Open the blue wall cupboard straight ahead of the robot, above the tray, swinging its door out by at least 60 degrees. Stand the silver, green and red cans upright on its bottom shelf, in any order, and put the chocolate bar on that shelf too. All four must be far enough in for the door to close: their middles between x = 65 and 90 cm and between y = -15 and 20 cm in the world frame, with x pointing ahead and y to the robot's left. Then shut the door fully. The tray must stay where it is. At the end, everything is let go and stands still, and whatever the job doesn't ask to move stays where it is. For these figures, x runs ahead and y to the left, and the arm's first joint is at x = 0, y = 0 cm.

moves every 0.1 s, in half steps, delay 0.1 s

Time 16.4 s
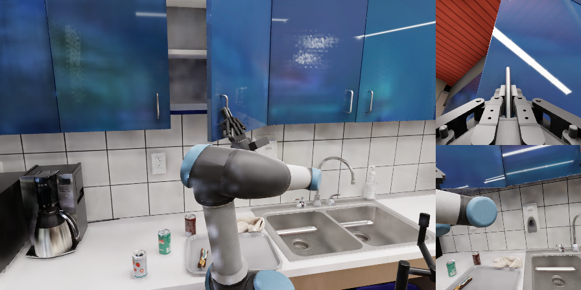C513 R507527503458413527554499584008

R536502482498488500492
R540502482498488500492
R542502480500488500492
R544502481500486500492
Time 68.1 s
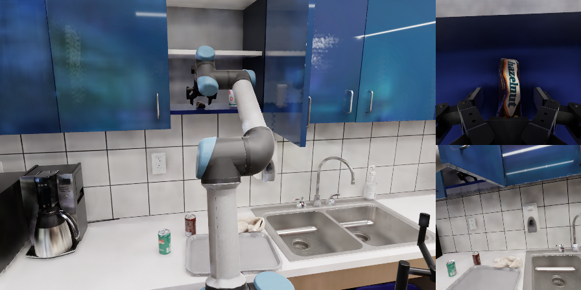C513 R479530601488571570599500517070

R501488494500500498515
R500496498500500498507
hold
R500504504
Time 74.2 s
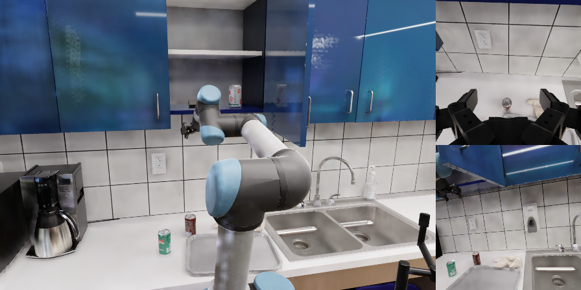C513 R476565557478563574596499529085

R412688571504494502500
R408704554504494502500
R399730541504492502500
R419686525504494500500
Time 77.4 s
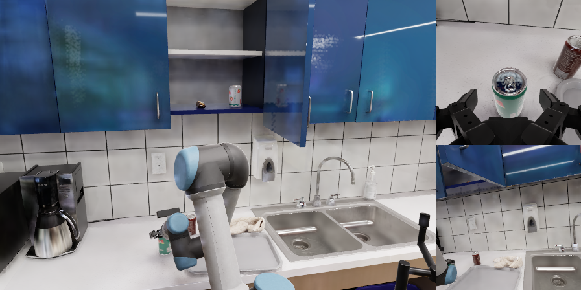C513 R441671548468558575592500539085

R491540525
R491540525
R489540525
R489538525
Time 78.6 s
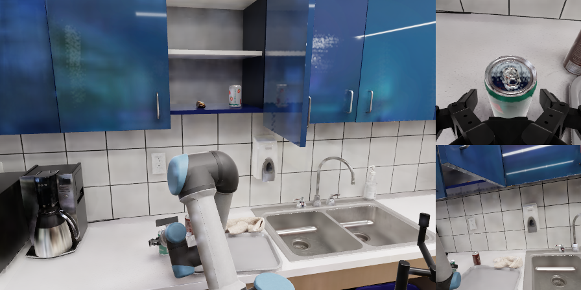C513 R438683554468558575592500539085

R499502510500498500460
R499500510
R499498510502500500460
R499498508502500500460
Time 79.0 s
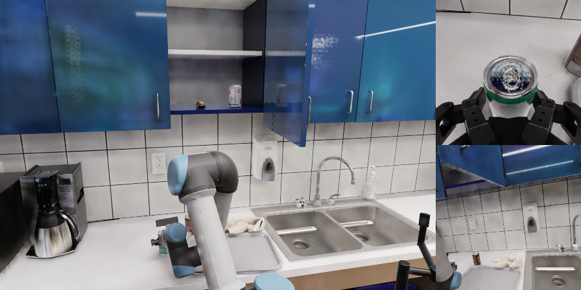C513 R438683555467558575592500540058

R499498508500500500460
R499496506500500500460
R499492506500500500460
R500488504
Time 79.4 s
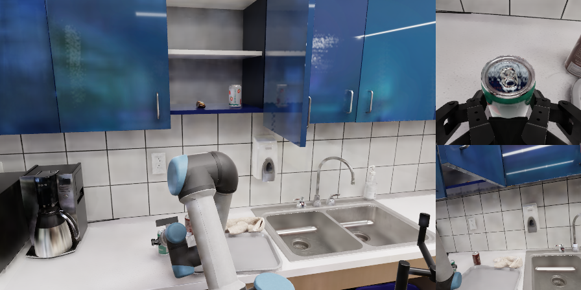C513 R438683555467558575592500540054

R502476502
R502464500
R502452500
R502444500
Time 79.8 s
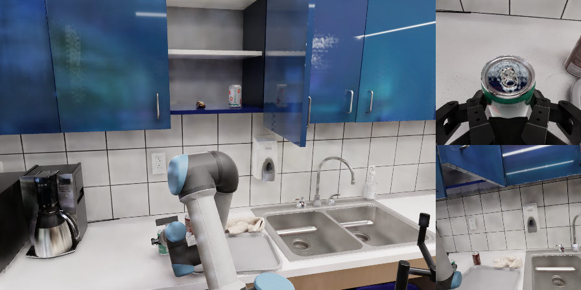C513 R438683555468558575592500540054

R500450500
R500460500
R500470500
R500476500
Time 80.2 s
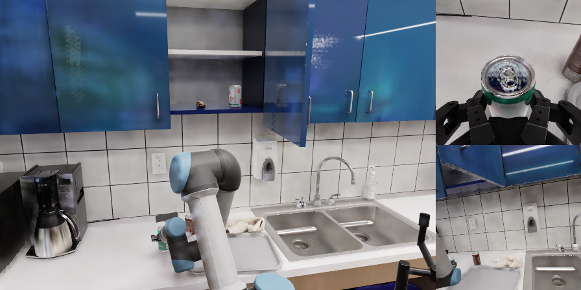C513 R438679555468559574592500540054

R500480500
R500480500
R500482500
R500486500
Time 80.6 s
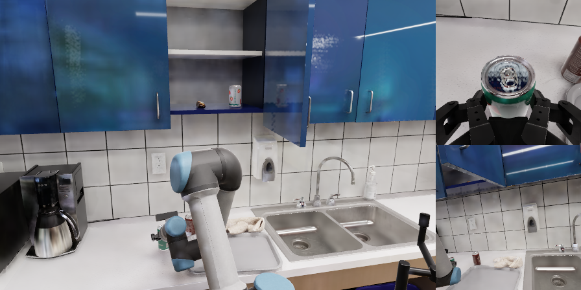C513 R438677555467558575592500540054

R500492500
hold
hold
hold
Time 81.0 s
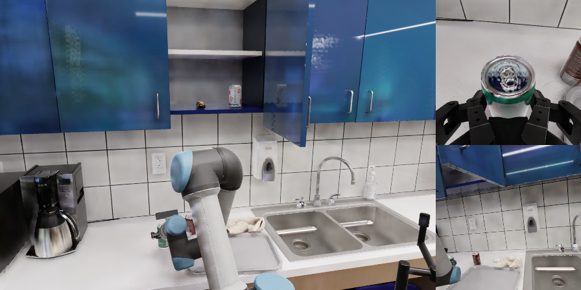C513 R438675555467557575592500540054

R500504500
R500504500
R500504500
R500504500
R500504500
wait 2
R502500504
R503490512
R507472529500502500490
R513448546
R519416566500506500490
R529384582500508500490
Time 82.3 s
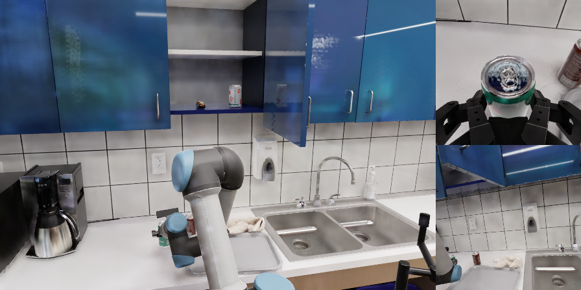C513 R439674558468558575592500540054

R540354595500508500490
R553324602500510500490
R567296604502510500490
R582270599502512500490
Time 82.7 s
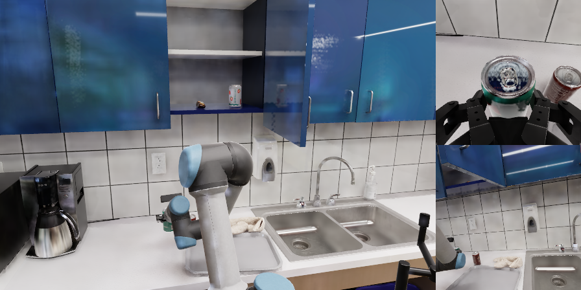C513 R443659569471559576593500536054

R569314572502508500490
R580296561502510502490
R593278548502510502490
R577318534502508502490
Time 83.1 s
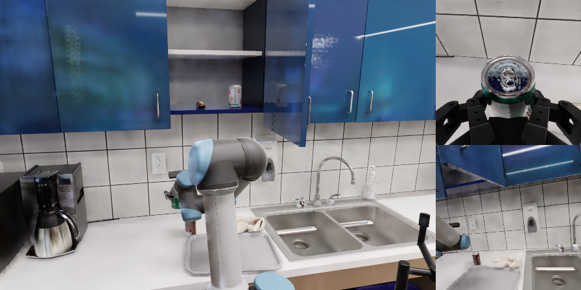C513 R452636579474559577595500532054

R594290522502510500490
R608266506502510500490
R591308498502508500490
R605282479502510500490
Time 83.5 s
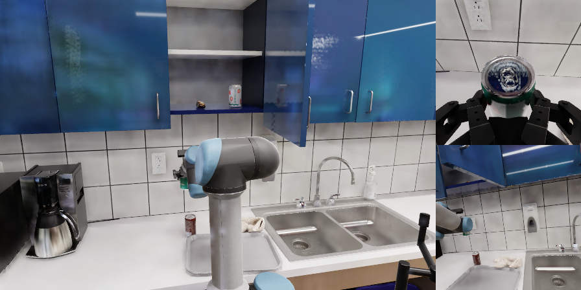C513 R463613583477559578596500529054

R615266456502510500490
R593310458502508500490
R604290435502510500490
R608282409502510500490
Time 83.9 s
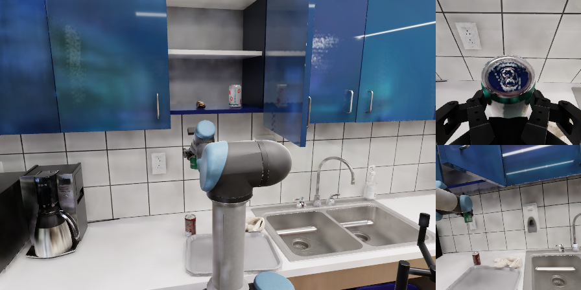C513 R475589580480559579597500525054

R587324419502508500490
R592314395502510500490
R592312373502510500490
R595306347502510500490
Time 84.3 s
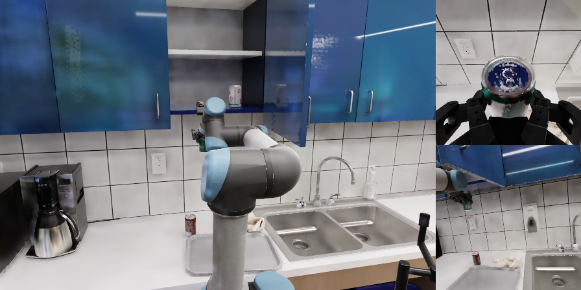C513 R487567571483559579598500521054

R572346371502508500490
R568354358502508500490
R558366353502508500490
R553372345502508500490
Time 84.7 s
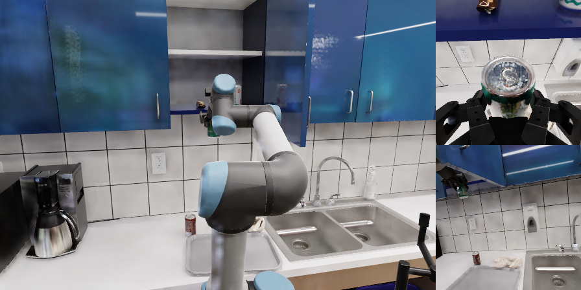C513 R497548556486558580599500517054

R547382342502508500490
R538400353502508500490
R528420374502506500490
R519442403
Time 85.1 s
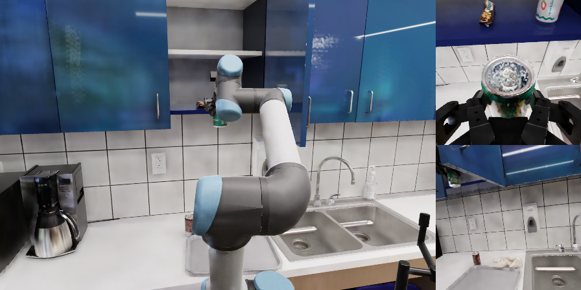C513 R503534539489558580599500514054

R511462433
R505476458
R501484474
R500488482
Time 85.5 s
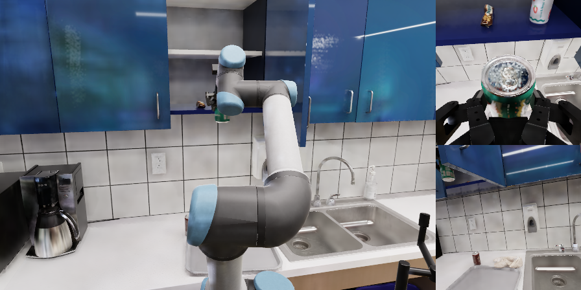C513 R504529531490558581599500512054

R499490488
R499492488
R499492490
R499494494
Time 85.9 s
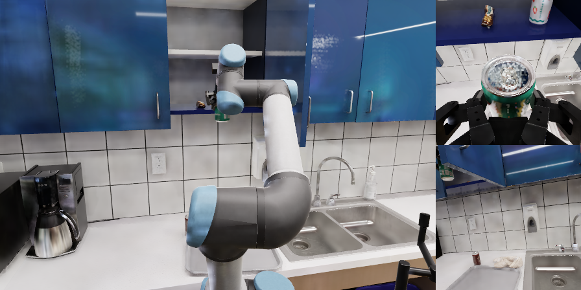C513 R504529530490558581599500512054

R500498496
hold
hold
hold
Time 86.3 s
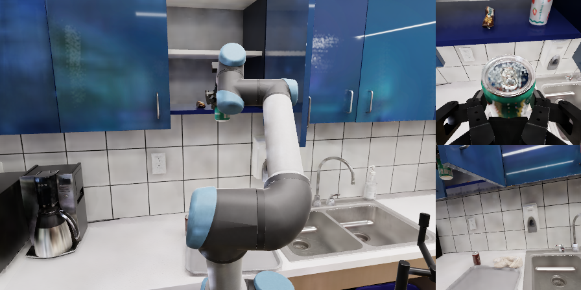C513 R504528529490558581599500512054

R500502504
R500504504
R500502504
R500502504
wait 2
R501498512
R502484540500502500490
R503466581500506500490
R502448633500508500490
R498438683498512500490
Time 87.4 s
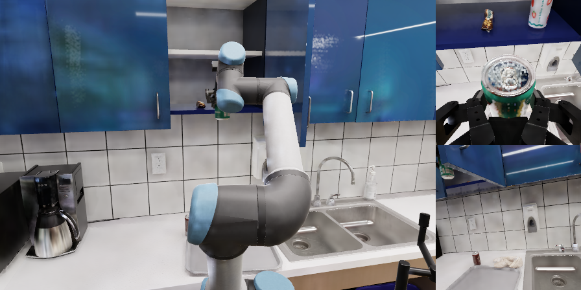C513 R505526532491557581599500512054

R492438726498514500490
R482448758498516500490
R482466707500512500490
R473482714500512500490
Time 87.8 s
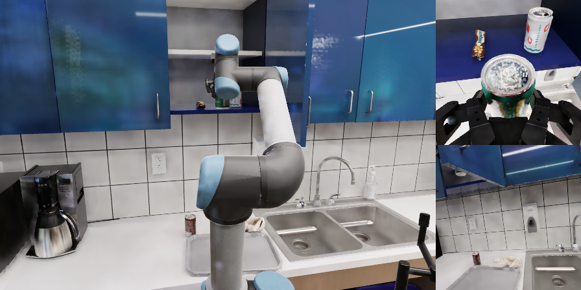C513 R504518556495558582600500506054

R465498711500512500490
R459510711500512500490
R457518694500510500490
R463522653500508500490
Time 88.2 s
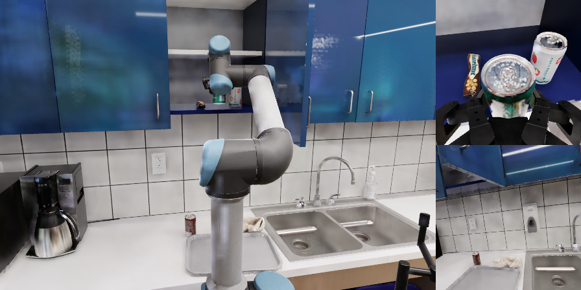C513 R500516581499558582600500501054

R473518604
R483514563
R490510535
R496506520
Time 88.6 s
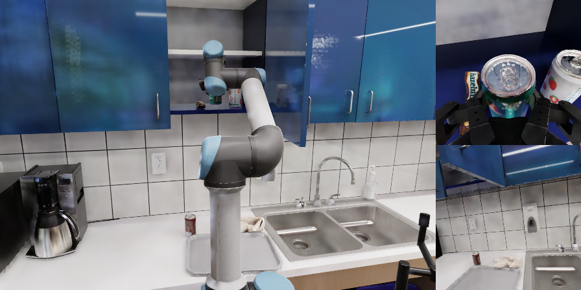C513 R497518595501557582600500499054

R499504512
R499504508
R499504506
R500504504
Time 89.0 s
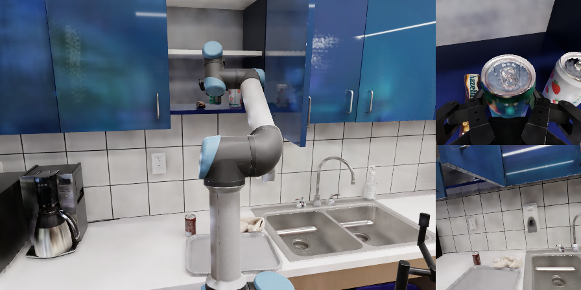C513 R496519597502557582600500498054

hold
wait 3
R500504498
R500508498
R500512498
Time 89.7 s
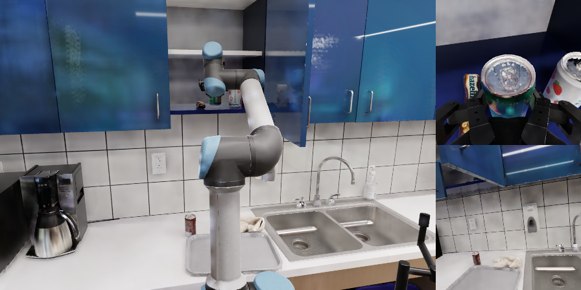C513 R496519597502558582600500498054

R500510496
R501508494
R501504492
R501498490
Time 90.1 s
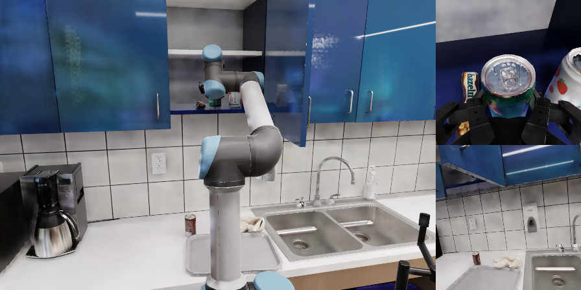C513 R496522599502558581600500498054

R501496488
R501498488
R501496488502500500525
R501496488502500500525
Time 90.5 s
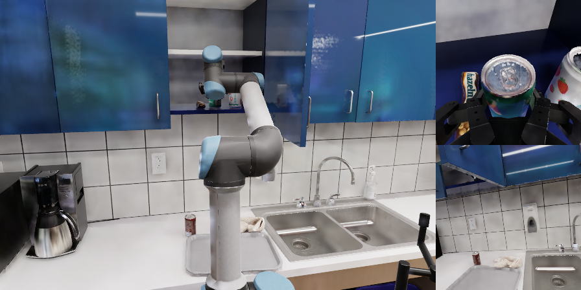C513 R496522599502558582600500498054

R502494486500500500525
R502490486500500500525
R502484484500500500525
R500474480500500500512
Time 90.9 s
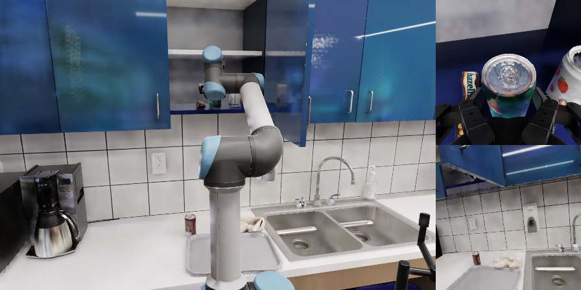C513 R496522598502557582600500498073

R500474482
R500478484
R501484488
R501490490
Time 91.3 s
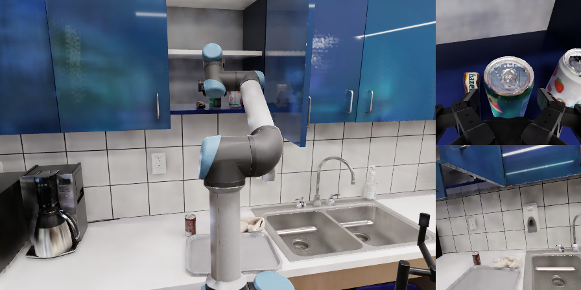C513 R496520597502557582600500498079

R501494492
R501494492
R501496494
R501494494
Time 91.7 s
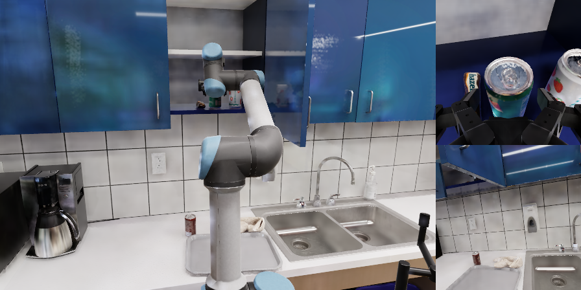C513 R496520597502558582600500498079

R501494494
R501494494
R501494494
R500494496
R500496498
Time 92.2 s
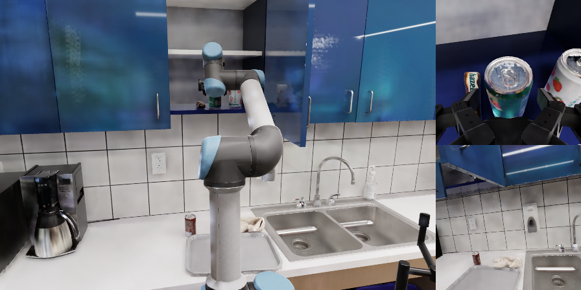C513 R496519596502558582600500498079

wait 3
R499500490
R496502459500496500500
R491504417500492500500
R487512364500488500500
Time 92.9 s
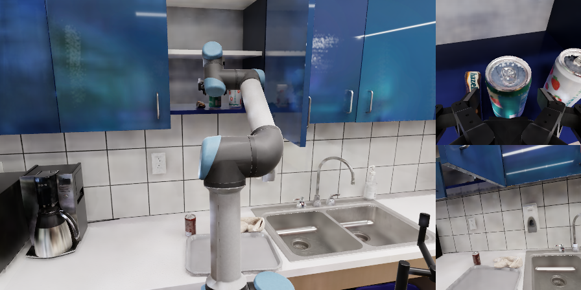C513 R496519594501557582600500499079

R482526315500484500500
R480544275500480500500
R479568248500478500500
R483562301500482500500
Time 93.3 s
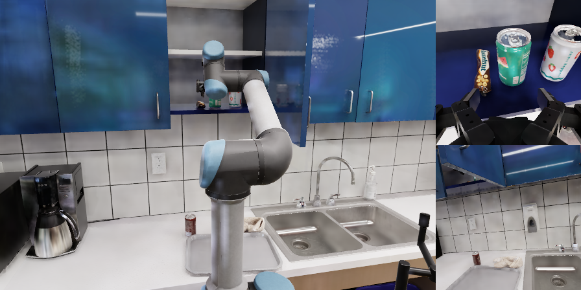C513 R495521574497557582600500504079

R486580297500482500500
R487594305500482500500
R487606307498482500500
R487606326498482500500
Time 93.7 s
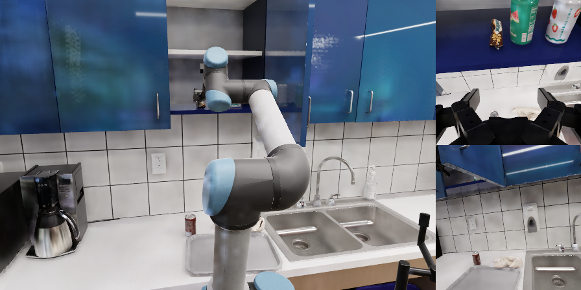C513 R493529549490557582599500512079

R491590364500486500500
R492564411500490500500
R495542449500494500500
R497524475
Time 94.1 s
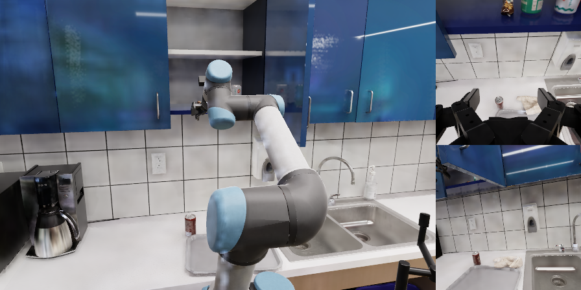C513 R492539531486557581598500518079

R497514490
R498508498
R498506500
R498504502
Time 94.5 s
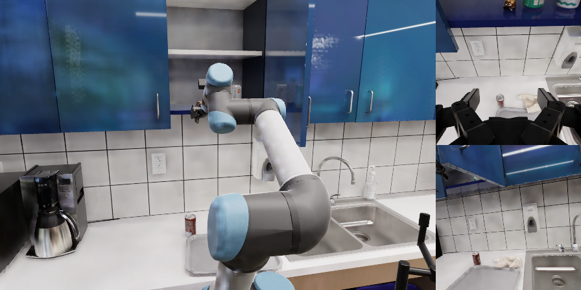C513 R492541528485557581598500519079

R498504502
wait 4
R499504510
R495514530
R490532559
